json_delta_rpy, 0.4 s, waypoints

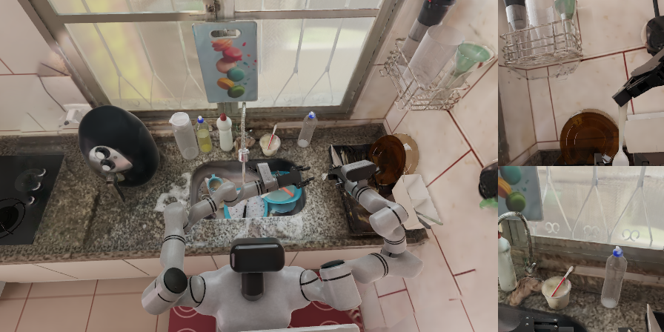R 404 -319 295, 83 18 -53, 24 -97 5, 2. L 414 -243 231, 25 -97 2, -96 -25 -14, 40. Camera -108 20 1150, 53 -3 -85, -5 -100 0

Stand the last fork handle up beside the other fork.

{"right": {"position": {"x": -29.3, "y": -44.2, "z": 3.6}, "rotation": {"roll": -0.3, "pitch": -3.5, "yaw": -0.8}, "grip": 0.00}, "left": {"position": {"x": -5.9, "y": 11.6, "z": -0.4}, "rotation": {"roll": -0.1, "pitch": 1.3, "yaw": -0.8}, "grip": 0.62}}
